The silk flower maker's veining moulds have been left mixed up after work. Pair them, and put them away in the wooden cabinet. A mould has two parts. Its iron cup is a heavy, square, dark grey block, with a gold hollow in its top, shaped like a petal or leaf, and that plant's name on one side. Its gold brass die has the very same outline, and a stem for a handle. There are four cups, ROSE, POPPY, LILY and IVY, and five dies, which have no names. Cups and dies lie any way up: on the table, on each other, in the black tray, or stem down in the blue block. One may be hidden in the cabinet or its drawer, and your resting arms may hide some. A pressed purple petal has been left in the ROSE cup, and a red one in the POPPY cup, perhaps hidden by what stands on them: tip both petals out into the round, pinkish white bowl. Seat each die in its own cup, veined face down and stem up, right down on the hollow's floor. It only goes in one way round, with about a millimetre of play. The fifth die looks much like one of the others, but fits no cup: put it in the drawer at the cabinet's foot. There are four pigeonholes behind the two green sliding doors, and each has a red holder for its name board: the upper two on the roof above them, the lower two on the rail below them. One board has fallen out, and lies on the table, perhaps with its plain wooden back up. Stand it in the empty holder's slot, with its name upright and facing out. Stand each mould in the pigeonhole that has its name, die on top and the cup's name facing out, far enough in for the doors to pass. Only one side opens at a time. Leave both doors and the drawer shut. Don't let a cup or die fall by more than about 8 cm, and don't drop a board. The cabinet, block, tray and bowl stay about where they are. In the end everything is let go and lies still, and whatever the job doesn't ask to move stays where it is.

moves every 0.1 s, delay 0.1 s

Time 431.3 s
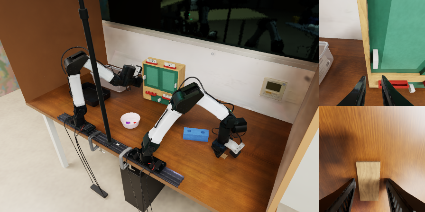C535 R577725459501600499432500427039 L467681588543538582588501453024

R499500502501499501470 L492465488503512499508
R499500502501499501472 L487458483504517498514
R499500502501499501472 L485459478504520499510
R499500502501500501472 L490472481503517500505
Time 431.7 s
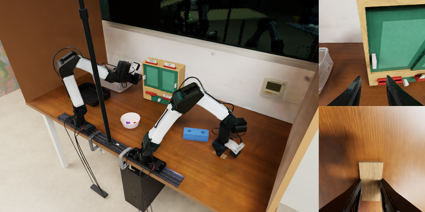C535 R577725459501600499432500427029 L464672584552537576582502443039

L490474478504519500510
L486478474503522501510
R503490502 L481475471504524501514
R507479503 L484471469505526499510
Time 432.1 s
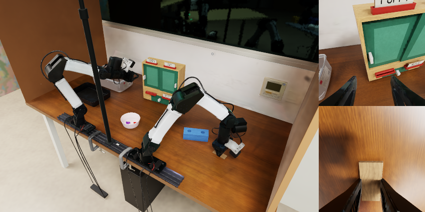C535 R577724459500600499432499427029 L459665578565537566571504429053

R510474503503494496490 L486477468505526499512
R516473503505489491490 L486483468504526500508
R512474503506483489490 L486486467504526500512
R510472502507479486490 L486485466504526499509
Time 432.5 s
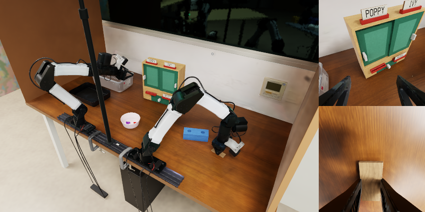C535 R575722461497600503436500423029 L452658571578536552554506416069

R506472502508476485490 L486487464505527499513
R501474503508474486490 L486488463505528499509
R498476504507474486490 L486490462505529499513
R497476505507473486490 L487490462506530498509
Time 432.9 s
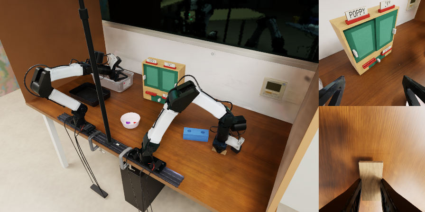C535 R576719462506599513457514411029 L444657563587538531531506405088

R496476506507473485490 L489488463507531497505
R496476506507473485490 L490486464509531495500
R494476508507474485490 L492485466510530494500
R493476509507474484490 L494486469511529493500
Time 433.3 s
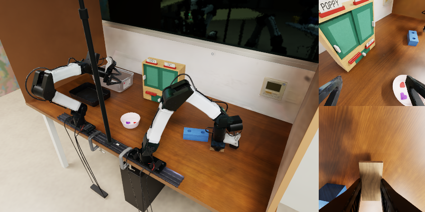C535 R573717463511597522479523405029 L440660555591540511510505401092

R492476510508474484490 L497489474511527493500
R491477510508474484490 L498491477511526493500
R490478511507474483490 L500494481512524492500
R488478512507474483490 L501496484513522492500
